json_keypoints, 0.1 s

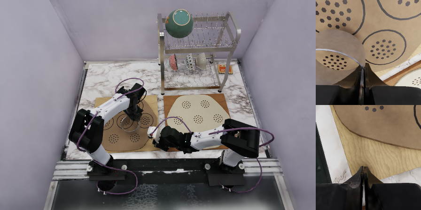R 118 51 31, 19 75 -63, 97 -25 0, 0. L 258 156 78, 16 7 -99, 68 -73 6, 4. Camera -165 40 972, 50 0 -87, -1 -100 0
{"right": {"points": [94.3, -38.7, 106.9, 107.9, 53.6, 30.7, 127.3, 48.6, 30.8]}, "left": {"points": [238.6, 147.7, 196.1, 265.8, 146.8, 78.6, 249.2, 164.7, 77.1]}}

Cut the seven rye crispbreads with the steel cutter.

{"right": {"points": [90.1, -49.5, 92.0, 101.1, 35.8, 7.8, 120.5, 30.8, 7.6]}, "left": {"points": [221.6, 180.2, 204.7, 248.5, 179.1, 87.3, 235.3, 194.1, 85.9]}}
